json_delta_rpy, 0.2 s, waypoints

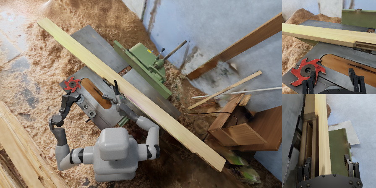R 603 15 66, 96 23 -14, 18 -14 97, 72. L 469 326 149, 93 -27 -26, -29 -96 -1, 72. Camera 4 6 1329, 36 -17 -92, -6 -99 16

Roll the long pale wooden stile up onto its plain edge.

{"right": {"position": {"x": 2.2, "y": -1.0, "z": 6.3}, "rotation": {"roll": 0.8, "pitch": -0.6, "yaw": 0.3}}}
